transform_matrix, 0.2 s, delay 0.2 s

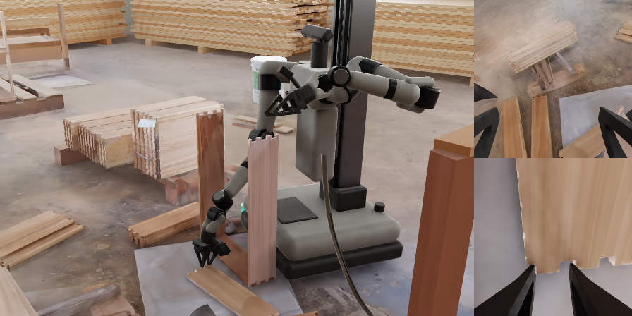R 423 -2 22, 15 8 -99, 93 33 17, 30. L 282 262 661, 91 -3 -41, -15 -95 -26, 90. Camera 939 1686 1087, -33 -88 -34, -93 36 0
right matrix: -0.341 0.928 0.147 0.423 0.940 0.333 0.081 -0.002 0.026 0.166 -0.986 0.022; gripper: 0.030
left matrix: 0.381 -0.150 0.912 0.282 -0.302 -0.953 -0.030 0.262 0.874 -0.264 -0.408 0.661; gripper: 0.090

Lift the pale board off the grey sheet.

right matrix: -0.335 0.931 0.142 0.418 0.942 0.327 0.080 -0.004 0.028 0.161 -0.987 0.018; gripper: 0.031
left gripper: 0.089
